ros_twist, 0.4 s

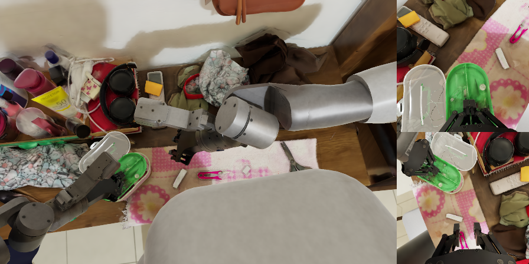R 259 88 220, 10 48 -87, 95 -32 -7, 23. L 224 236 104, 39 -49 -78, -78 -63 0, 1. Camera 118 54 896, 24 -3 -97, -12 -99 0

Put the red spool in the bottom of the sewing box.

right_twist: {linear: {x: 0.000, y: 0.000, z: 0.000}, angular: {x: 0.00, y: 0.00, z: 0.00}}
right_gripper: {position: 0.022}
left_twist: {linear: {x: -0.001, y: 0.000, z: -0.018}, angular: {x: 0.00, y: 0.00, z: 0.00}}
left_gripper: {position: 0.000}
